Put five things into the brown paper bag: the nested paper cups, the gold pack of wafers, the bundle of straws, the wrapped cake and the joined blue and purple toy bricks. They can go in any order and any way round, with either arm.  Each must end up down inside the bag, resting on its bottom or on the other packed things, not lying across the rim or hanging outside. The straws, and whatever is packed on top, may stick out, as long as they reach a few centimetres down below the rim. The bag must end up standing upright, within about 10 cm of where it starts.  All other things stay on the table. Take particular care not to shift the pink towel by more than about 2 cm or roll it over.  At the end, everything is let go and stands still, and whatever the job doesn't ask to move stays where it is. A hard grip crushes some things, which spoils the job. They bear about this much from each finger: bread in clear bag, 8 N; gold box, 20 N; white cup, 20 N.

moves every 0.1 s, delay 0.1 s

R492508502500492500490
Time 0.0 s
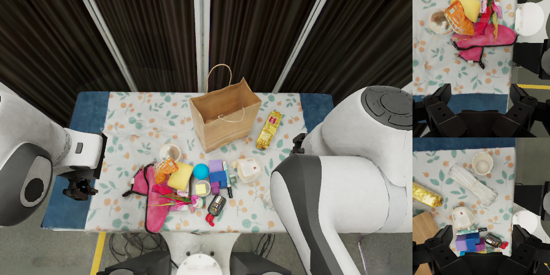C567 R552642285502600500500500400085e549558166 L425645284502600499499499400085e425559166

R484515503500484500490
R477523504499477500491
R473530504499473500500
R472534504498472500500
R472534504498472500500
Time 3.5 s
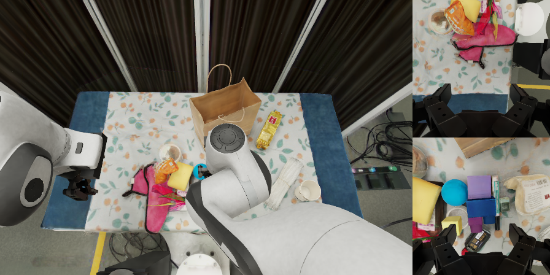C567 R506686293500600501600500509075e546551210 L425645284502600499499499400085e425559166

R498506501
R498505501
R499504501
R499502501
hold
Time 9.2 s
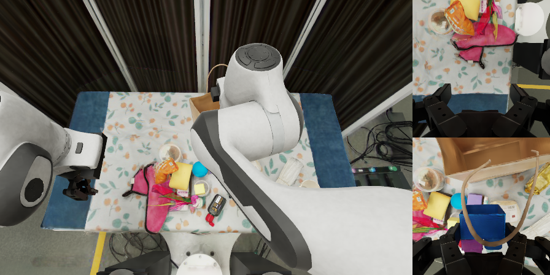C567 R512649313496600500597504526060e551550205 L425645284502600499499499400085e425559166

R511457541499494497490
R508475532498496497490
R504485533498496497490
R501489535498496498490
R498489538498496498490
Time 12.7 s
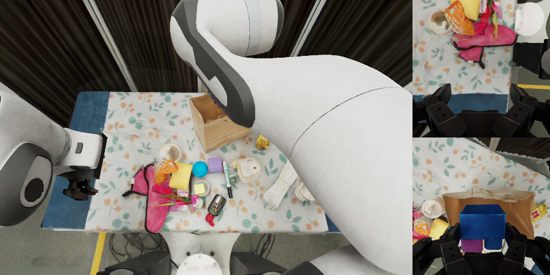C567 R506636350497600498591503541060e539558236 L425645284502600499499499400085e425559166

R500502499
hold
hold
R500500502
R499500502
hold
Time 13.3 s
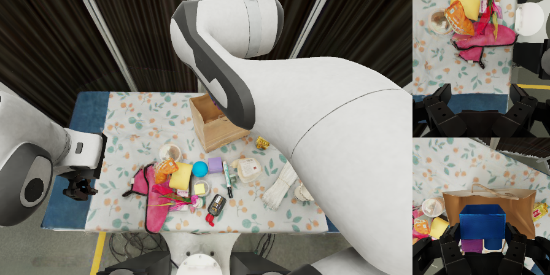C567 R506636349497600498591503541060e539558235 L425645284502600499499499400085e425559166

hold
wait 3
R502506501500499500490
R503513502
R503527502499498501490
R502538502
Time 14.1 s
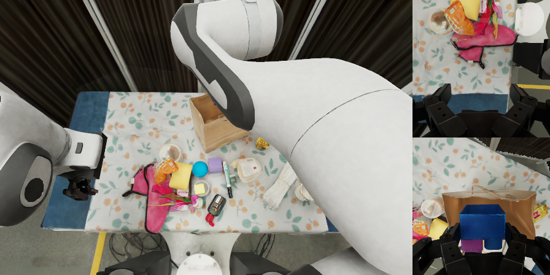C567 R506638350497600499591503541060e539558235 L425645284502600499499499400085e425559166

R500546502498499502490
R499550503
R499552504498500502490
R499552504
R498551504499500503490
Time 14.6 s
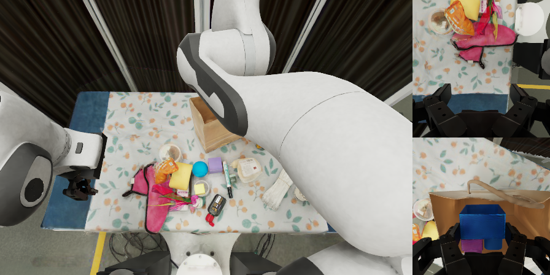C567 R506653348496600498590505542060e538559237 L425645284502600499499499400085e425559166

R498551504
R498550503
R498550502498500502490
R497551501
R496551501498500502490
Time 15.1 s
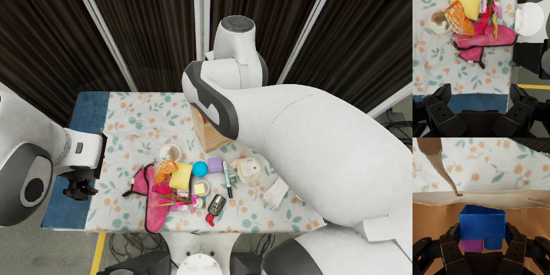C567 R506670347494600498591506542060e536562241 L425645284502600499499499400085e425559166

R496538503
R496535504498500503490
R495531505498500503490
R495530505498500503490
R496525505499500503490
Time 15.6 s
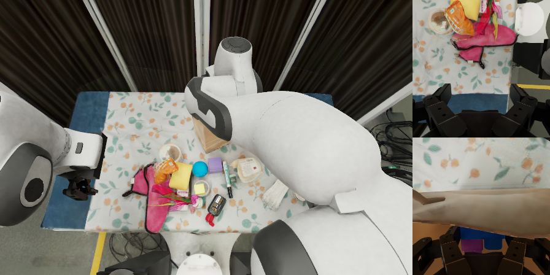C567 R506683346493600496591508542060e535564245 L425645284502600499499499400085e425559166

R495524505499499503490
R495521505499499503490
R495520505499499503490
R495519505
R495518505
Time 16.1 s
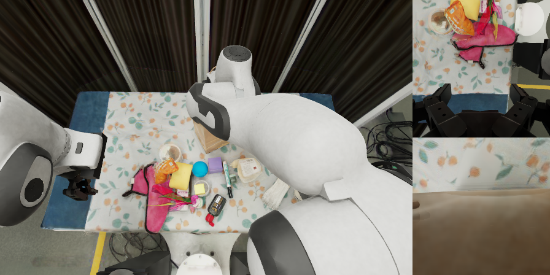C567 R506689345491600496590509542060e534566248 L425645284502600499499499400085e425559166

R495518505
R495518505
R495517505498500503490
R495515505498500503514
R495512506498500502512
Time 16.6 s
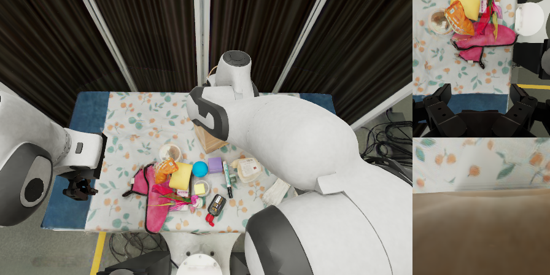C567 R506693345491599496590510542060e534567249 L425645284502600499499499400085e425559166

R495509507499500502512
R494508507499500502507
R494507507
R495507507
R496507507
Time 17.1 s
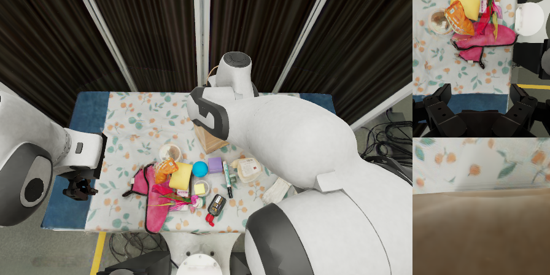C567 R506694345490599495590511542072e534568250 L425645284502600499499499400085e425559166

R497506508
R498504507
R498502504
R499499501
R499498499
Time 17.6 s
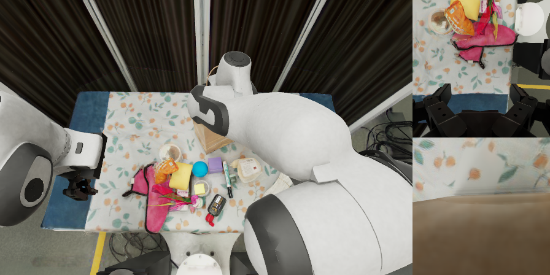C567 R505696347489599495590512541072e534570252 L425645284502600499499499400085e425559166

R500497498
R500498497
R501498497
R501498497
R501498497
R501498497
R501498498
R501498498
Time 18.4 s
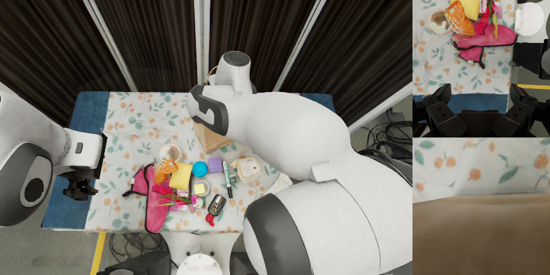C567 R505696347489599494590513542072e534570253 L425645284502600499499499400085e425559166

R501498498
R501498498
R501498498
R501498498
R501498498
R501499498
R501500498
R501500498
R501501498
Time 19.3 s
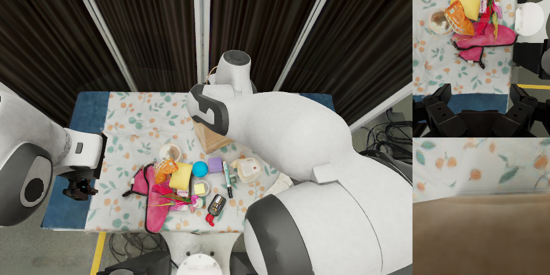C567 R505695347489599494590513542072e534570252 L425645284502600499499499400085e425559166

hold
hold
hold
hold
hold
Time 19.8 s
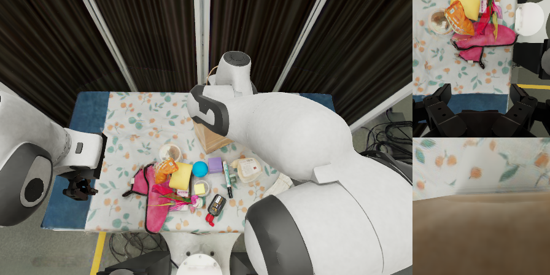C567 R505695346489599494590513542072e535569251 L425645284502600499499499400085e425559166

hold
R502477501501500498500
R504454501502500497500
R506432500502500496500
R507419499502500494500
R507415499502501494500
R507418501502501494500
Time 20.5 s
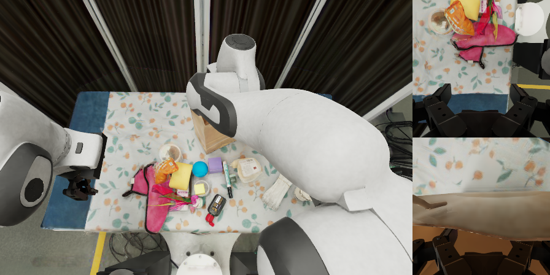C567 R506677346490599496590511543072e537564244 L425645284502600499499499400085e425559166

R507422503502501494500
R509425505501502493500
R518434498501502493513
R527441491501502494513
R533455484501502495512
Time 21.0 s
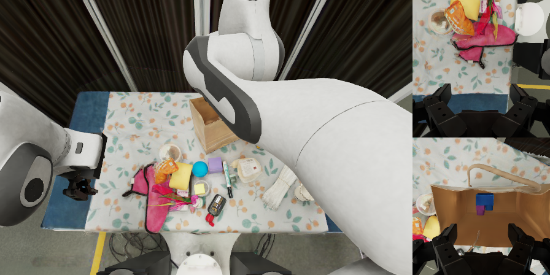C567 R509648344493600498589507544079e541557232 L425645284502600499499499400085e425559166

R537466480500502495500
R538474477500502496500
R538479475500501496500
R539481474500500496500
R539481473501500496500
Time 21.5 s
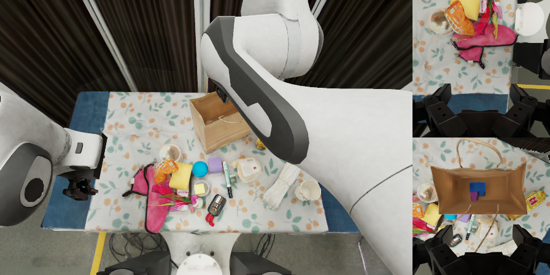C567 R519634337495600498591506542085e546553221 L425645284502600499499499400085e425559166

R540484471501500496500
R541487470501500497500
R542495469501500497500
R543500469501500497500
R542508469501499496500
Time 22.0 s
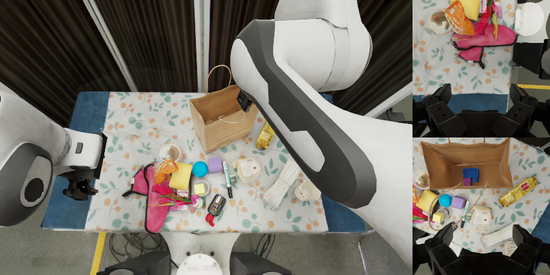C567 R532629327495600498591505542085e551551209 L425645284502600499499499400085e425559166

R541513471501499496500
R539518473502500496500
R538521475502500496500
R536525477502500496500
R535526478503500496500
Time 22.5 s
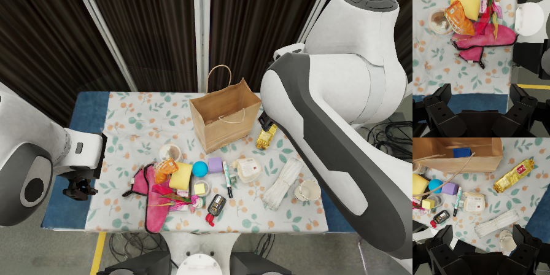C567 R545635315496600497591505542085e555550199 L425645284502600499499499400085e425559166

R534528480503499496500
R533529481503499497500
R532530481503499497500
R532530482502500497500
R532530482502500496500
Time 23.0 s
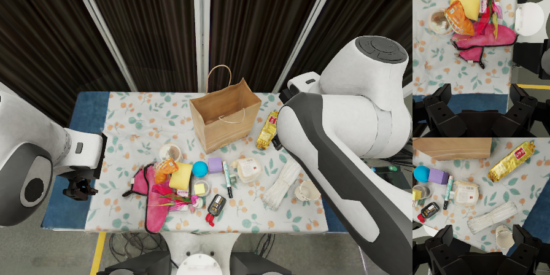C567 R555648307496600497591505542085e557551193 L425645284502600499499499400085e425559166

R531529482502500496500
R531529483503500496500
R531529483503499497500
R532529482503499497500
R532528482503499497500
